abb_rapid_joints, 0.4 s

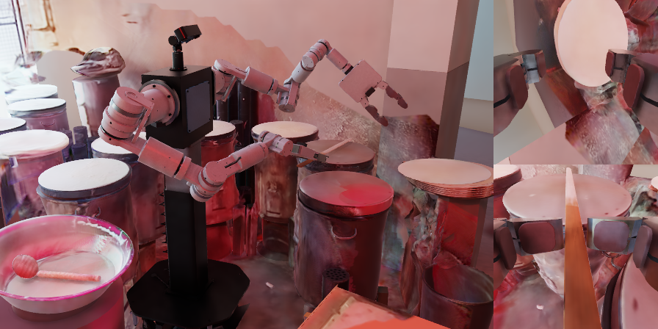R joints 149 -109 21 55 -125 32 -10, 498 379 845, 30 85 -43, 94 -34 -1, 3. L joints -152 -62 131 -99 -27 91 46, 830 468 1064, 76 4 -64, -64 -3 -77, 101. Camera 897 -1674 1569, -32 88 -34, 94 34 0
T_ROB_R: MoveAbsJ [148.6,-109.0,21.1,55.5,-125.1,31.8,-9.6], vmax, fine, tool0;
T_ROB_R: g_MoveTo 3.2;
T_ROB_L: MoveAbsJ [-151.9,-62.3,130.9,-99.0,-27.3,91.3,46.1], vmax, fine, tool0;
T_ROB_L: g_MoveTo 101.3;

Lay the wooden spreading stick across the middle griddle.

T_ROB_R: MoveAbsJ [148.1,-109.0,20.9,54.7,-124.3,30.8,-10.9], vmax, fine, tool0;
T_ROB_R: g_MoveTo 0.0;
T_ROB_L: MoveAbsJ [-151.6,-62.3,131.2,-99.1,-27.0,91.2,46.2], vmax, fine, tool0;
T_ROB_L: g_MoveTo 101.0;
